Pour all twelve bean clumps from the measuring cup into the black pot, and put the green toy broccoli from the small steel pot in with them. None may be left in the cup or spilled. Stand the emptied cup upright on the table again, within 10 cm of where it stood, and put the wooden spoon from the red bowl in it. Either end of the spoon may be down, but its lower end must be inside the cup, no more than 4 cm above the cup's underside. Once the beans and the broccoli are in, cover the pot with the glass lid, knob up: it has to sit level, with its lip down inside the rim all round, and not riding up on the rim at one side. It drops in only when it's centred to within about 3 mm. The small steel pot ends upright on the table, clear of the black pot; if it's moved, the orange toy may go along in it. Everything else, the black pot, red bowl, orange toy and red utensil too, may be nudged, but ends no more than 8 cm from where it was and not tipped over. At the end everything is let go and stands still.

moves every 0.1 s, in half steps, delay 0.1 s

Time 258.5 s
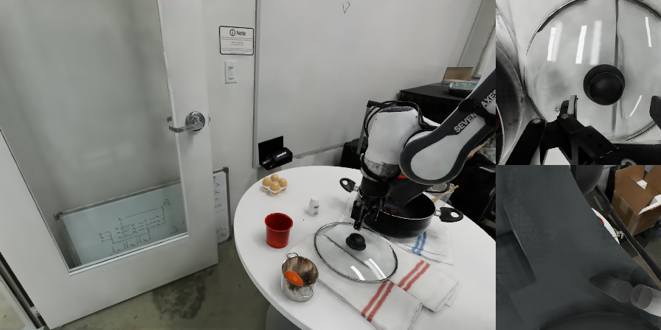C527 R589622391502600498417500444070e649471345

R484514517505496503500
R486514514505496503500
R489512510
R495508507
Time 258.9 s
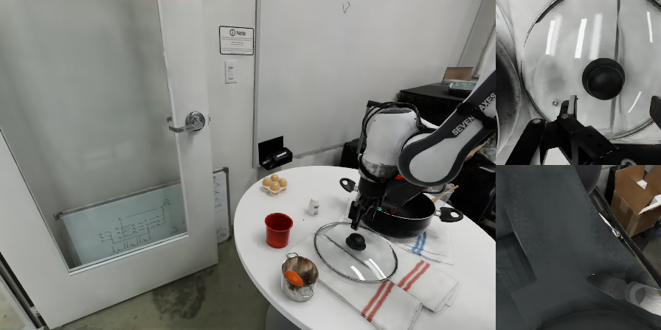C527 R588623393501600499418500442070e649473346

R499502504
hold
R502496500
R502496498
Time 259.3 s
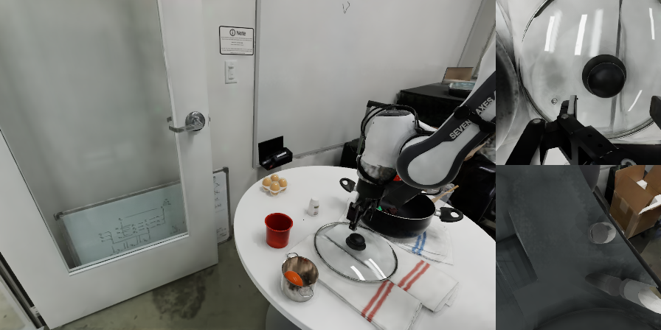C527 R587624394500600500419500442070e648474346

R501496496
R501496496
R501496496
R501496496
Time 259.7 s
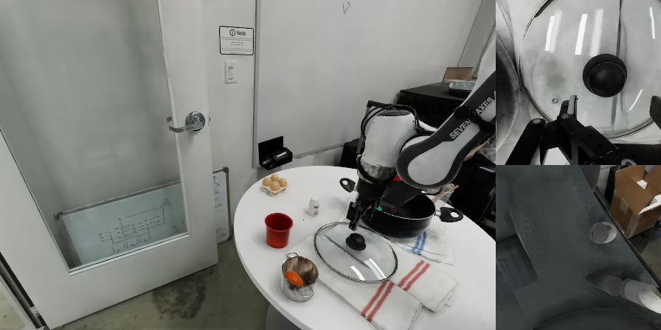C527 R587624394500600500418500442070e648474346

R501496496
R501496496
R503518493500500500494
R505536491500500500494
R507544491
R507552491
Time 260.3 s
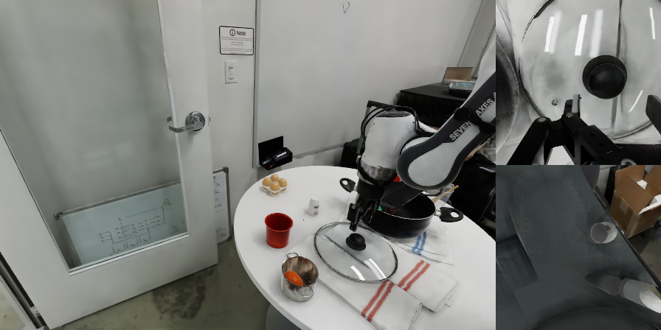C527 R587625394500600500418500443064e648475347

R505550495
R502546502
R501540506
R498530511
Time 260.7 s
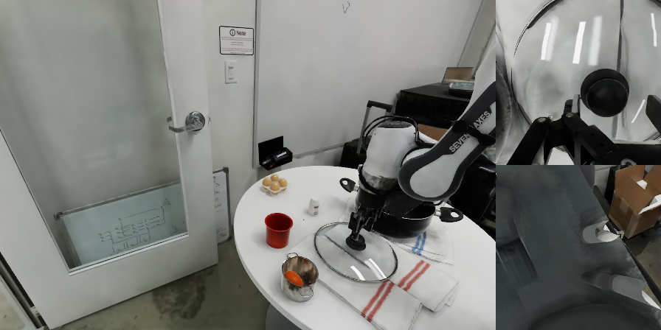C527 R589631391500600499418499443064e647478348

R496528513
R496528513
R496530513
R496532511
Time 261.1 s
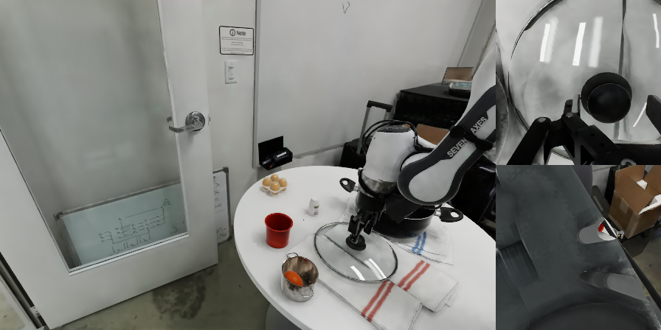C527 R589634391500600499418499443064e647480348

R496528511
R496522511
R496516513
R496514513
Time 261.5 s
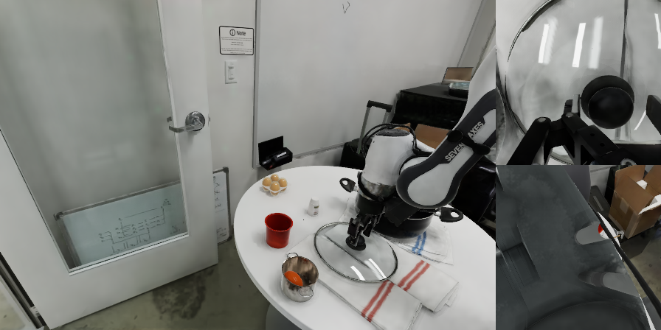C527 R589636391500600499418499443064e646482349

R496512511
R497510505
R498506502
hold
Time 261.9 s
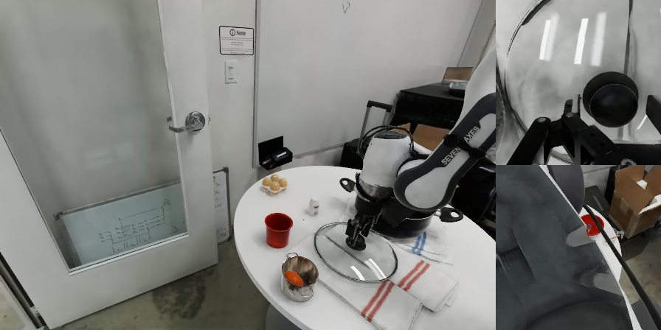C527 R588637392500600500418500442064e645483348

hold
hold
hold
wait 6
R502496498498500500460
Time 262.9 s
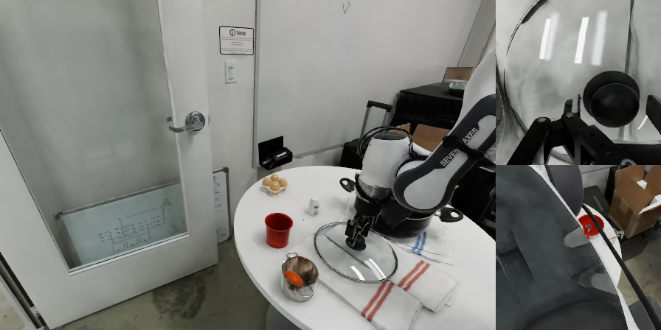C527 R588638393500600501418501442064e645484348

R502496498498500500460
R502496498498500500460
R502496498498500500460
R490470489498500500460
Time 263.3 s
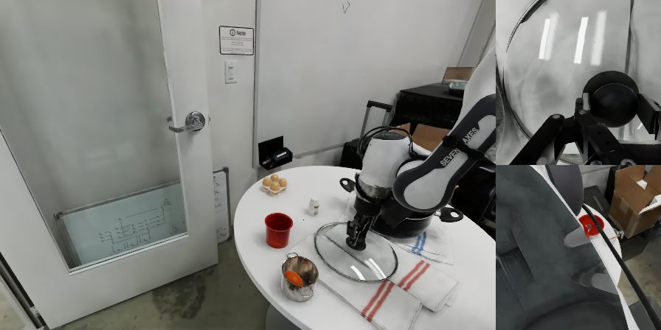C527 R588638393500600501418500442046e645484348

R479444483498500500460
R476416479498500500460
R478390479
R489374483
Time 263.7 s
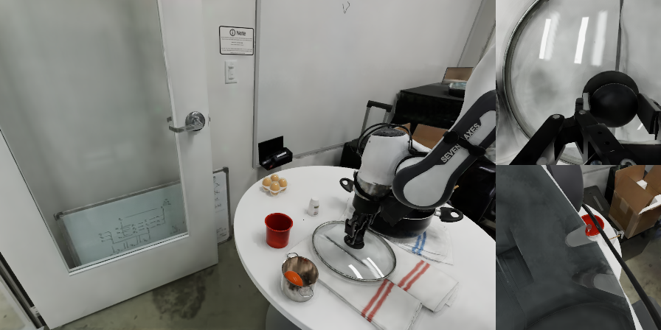C527 R585634392499600500419500442046e645481348

R500368486
R510370488
R517372489
R535386501
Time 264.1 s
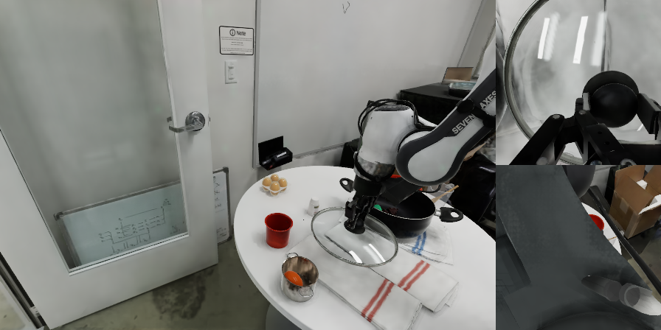C527 R583619392499600501418500442046e648471344

R549396513
R565422528
R575444539
R580464544
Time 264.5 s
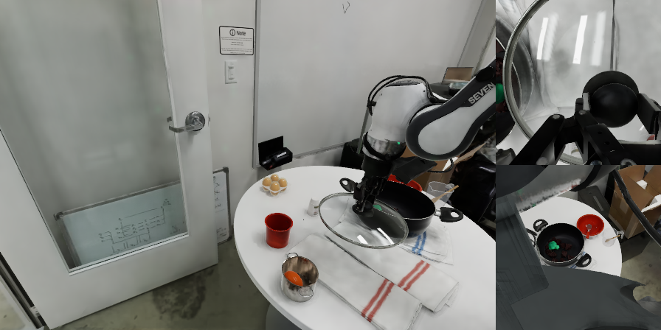C527 R589607396500600501418501443046e654462342

R580476546
R576478547
R570478548
R569476550
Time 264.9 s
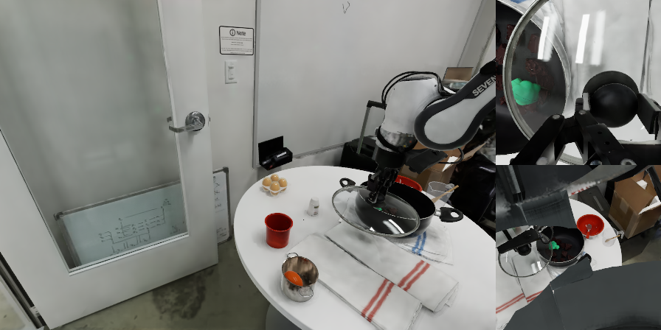C527 R602606405501600500417501444046e661461345

R567476550
R567476552
R565476554
R566476558
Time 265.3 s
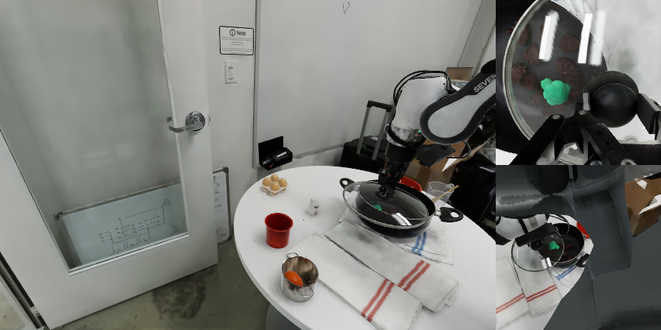C527 R614606414501600500417501444046e666461348

R564476561
R540476546
R533478543
R527482540
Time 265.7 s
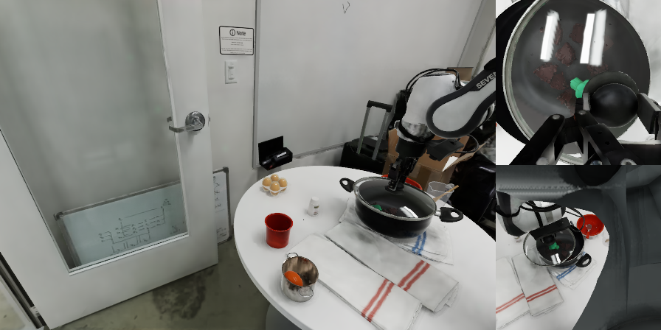C527 R625606421500600500417501444046e672461351

R526484538
R517486532
R515492530
R511498529
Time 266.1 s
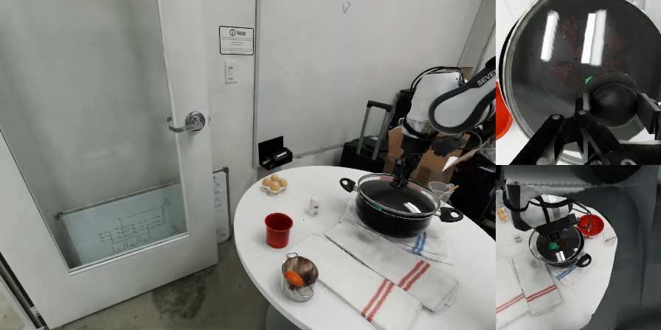C527 R630605425501600500418501443046e674461352

R506502527
R506502527
R504502526
R504500526
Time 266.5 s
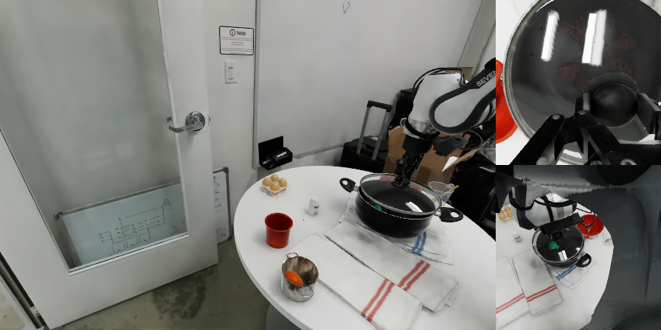C527 R633606427500600500418500443046e675462353

R504500526
R504500526
R501498522
R497496519
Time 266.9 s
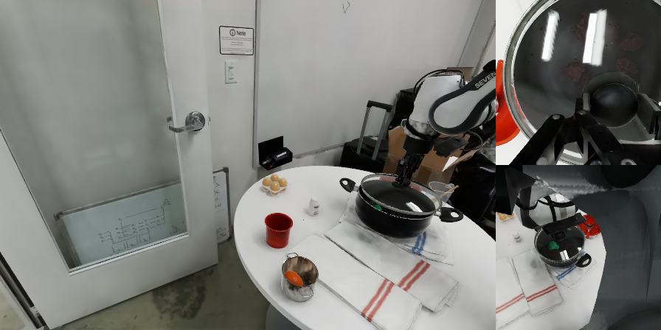C527 R635607429500600500418500443046e676463354

R495494517
R492492515
R492490515
R492492513
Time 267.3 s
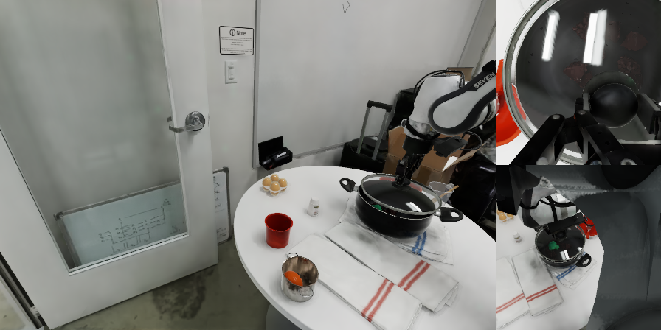C527 R635607430500600500418500443046e676463354

R493494509
R494498503
R496502499
R497502496
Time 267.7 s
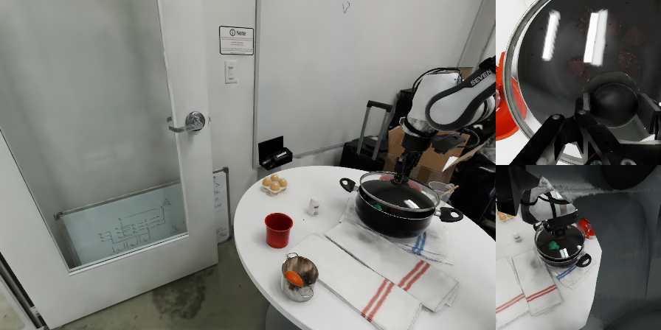C527 R634606432500600500418500442046e676464354

hold
hold
R504498501
R504498501
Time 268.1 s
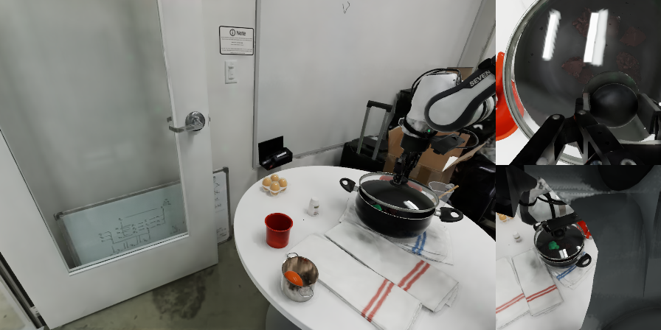C527 R634606431500600499418499442046e676464354

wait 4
R500506500
R500514500
R500520500
R500524500
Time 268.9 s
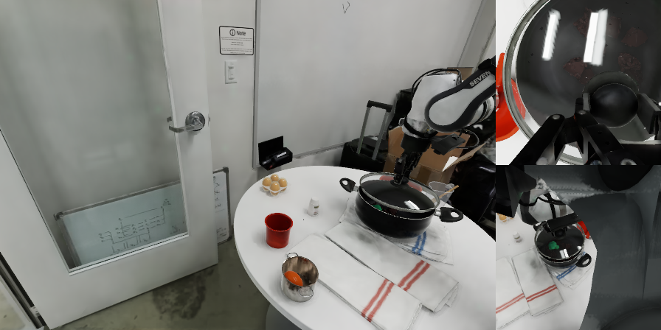C527 R634607431500600499418500442046e676464355

R498524502
R499524504
R497520507
R497520509
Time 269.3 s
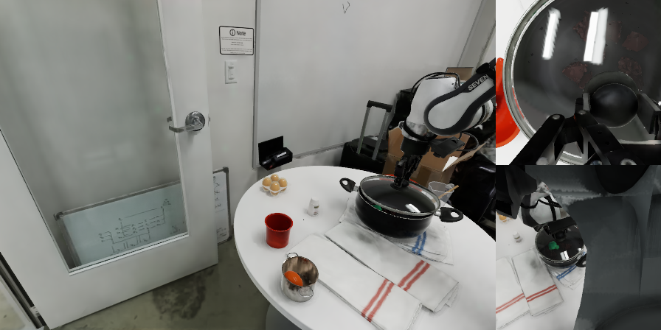C527 R635609430501600498418500442046e675465355

R495518509
R495518509
R495518507
R495520507
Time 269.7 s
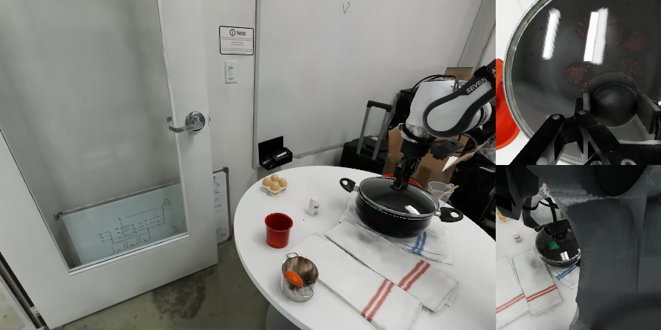C527 R635611430501600498418499442046e675466356

R497520507
R497520507
R497516507
R497514507
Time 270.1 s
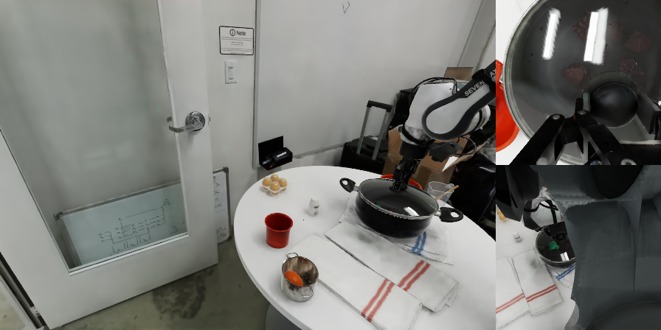C527 R635612430500600498418499442046e675468357

R499512506
R499510506
R499508506
R499508506
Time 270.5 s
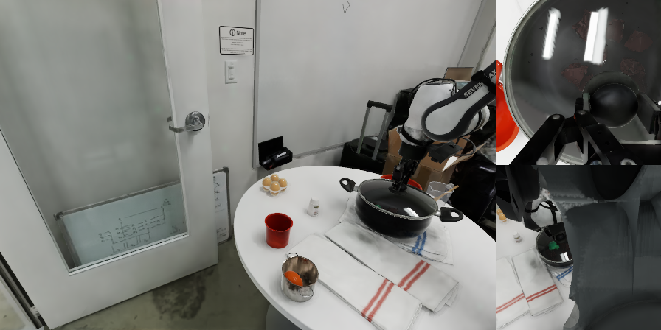C527 R634613431500600498418499442046e675468357

R499508504
R499506504
hold
hold
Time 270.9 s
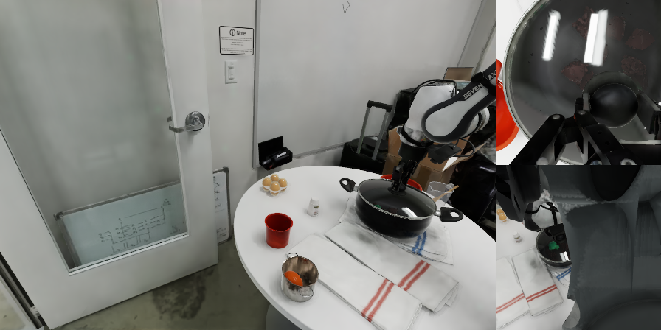C527 R634614431500600499418499443046e674469357

hold
R500502500502500500538
R500502500502500500538
R500500500500502500538
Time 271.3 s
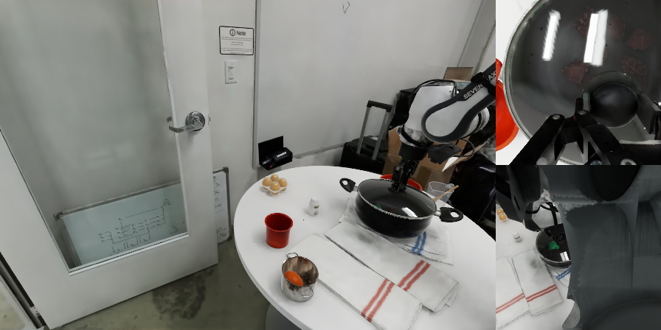C527 R634614432500600500418500442049e674469357

R501502496500502498531
R503482493498502498522
R503462491498500498513
R505440491
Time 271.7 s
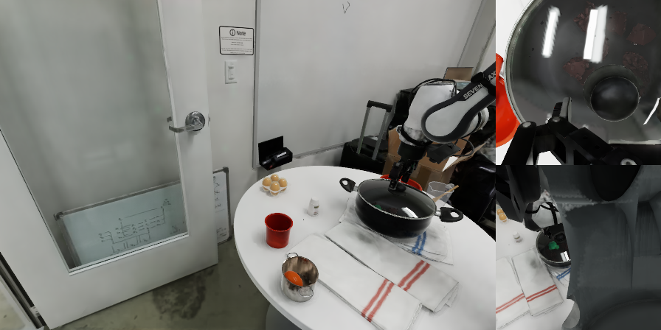C527 R634613433499600501418500443082e675468357

R504420487
R505410483
R506408475
R509410470494500499500
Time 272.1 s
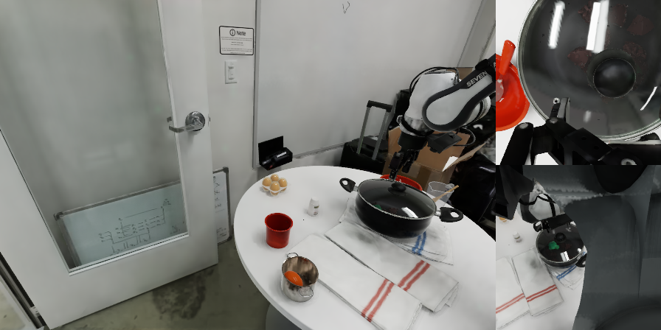C527 R633604435500600503418502443084e675464354

R510414464492502501500
R510438464492502501500
R510460462492502501500
R510480462492502501500
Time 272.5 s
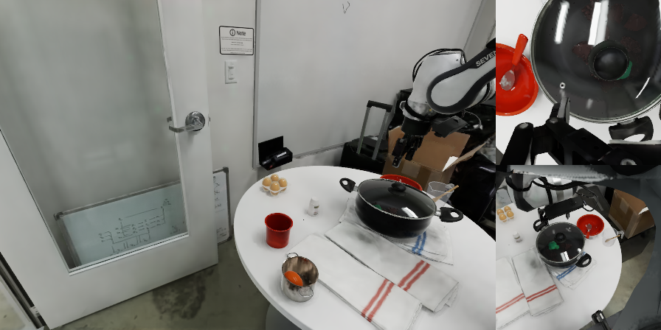C527 R633593436501600503418503442084e676458350

R508492462492502503500
R507494465492502503500
R505492467492502503500
R506490473494500503500
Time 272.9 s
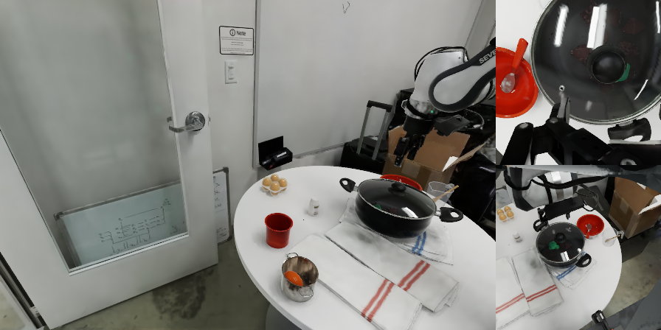C527 R634593434501600502418502443084e677457349

R505490481
R504492489
R501496496
hold
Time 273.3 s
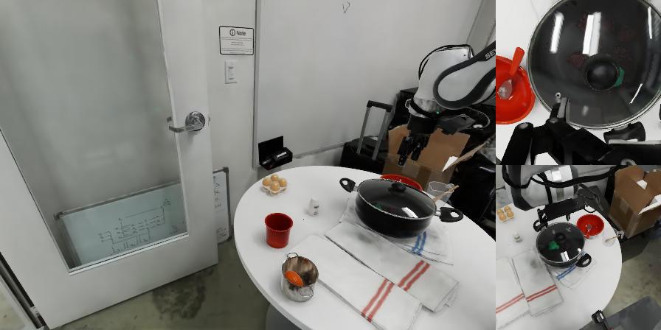C527 R634591431500600500418500443084e678455348

R498504502
R499504504
R499504504
R499504504
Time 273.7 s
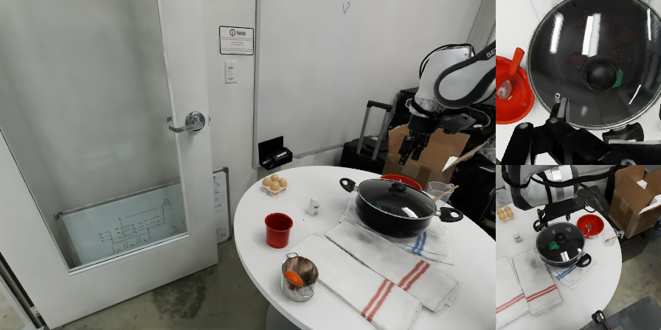C527 R634591431500600500418500443084e678455348

R499504504
R499504504
R499504504
R499504504
R499504504
R499504504
R499504504
R499502504
R499502506
R497500507
R497500507
R499500504
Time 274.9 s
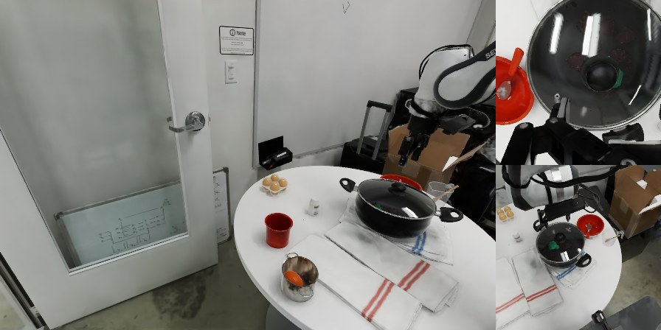C527 R634591431500600500418500443084e678455348

hold
hold
hold
hold
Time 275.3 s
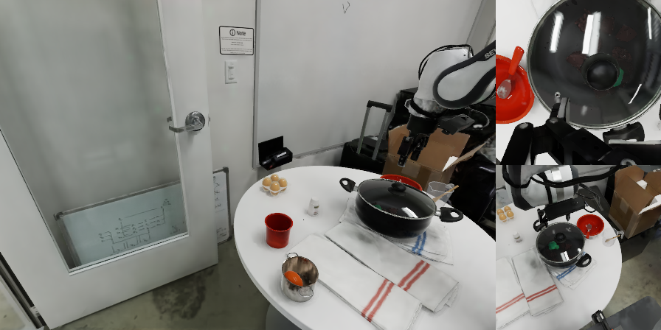C527 R634591431500600500418500443084e678455348

done
